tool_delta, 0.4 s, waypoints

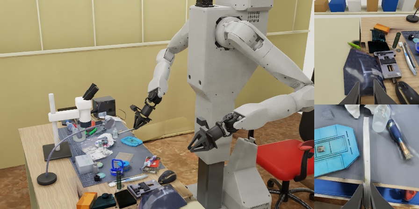R -126 861 1967, -55 77 -33, -53 -1 85, 10. L 144 693 1360, -84 42 -34, -38 0 93, 18. Camera 908, 0 34 94, 100 0 0

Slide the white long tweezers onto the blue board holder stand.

R500497499501501500495 L500500500500500500499
